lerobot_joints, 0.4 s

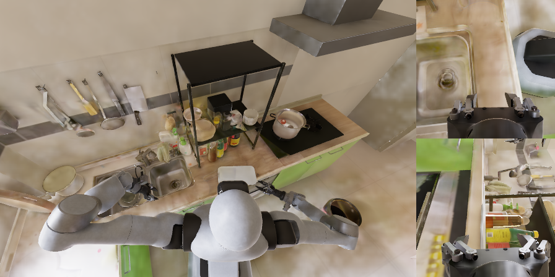R joints -63 20 -17 76 -66 33 64, 362 -287 25, 50 86 0, 0 0 100, 89. L joints 55 44 16 -117 -54 -10 43, 258 399 140, 9 -33 -94, -97 -26 0, 54. Camera -120 68 1167, 63 0 -78, -2 -100 -1
{"right_j1.pos": -63.2, "right_j2.pos": 20.3, "right_j3.pos": -16.9, "right_j4.pos": 75.7, "right_j5.pos": -66.4, "right_j6.pos": 32.7, "right_j7.pos": 64.2, "right_grip.pos": 99, "left_j1.pos": 55.2, "left_j2.pos": 43.8, "left_j3.pos": 15.8, "left_j4.pos": -117.5, "left_j5.pos": -53.8, "left_j6.pos": -9.5, "left_j7.pos": 42.6, "left_grip.pos": 60}

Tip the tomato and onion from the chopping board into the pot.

{"right_j1.pos": -62.7, "right_j2.pos": 16.1, "right_j3.pos": -20.5, "right_j4.pos": 76.4, "right_j5.pos": -64.8, "right_j6.pos": 31.6, "right_j7.pos": 67.6, "right_grip.pos": 100, "left_j1.pos": 55.2, "left_j2.pos": 43.8, "left_j3.pos": 15.8, "left_j4.pos": -117.5, "left_j5.pos": -53.8, "left_j6.pos": -9.5, "left_j7.pos": 42.6, "left_grip.pos": 61}
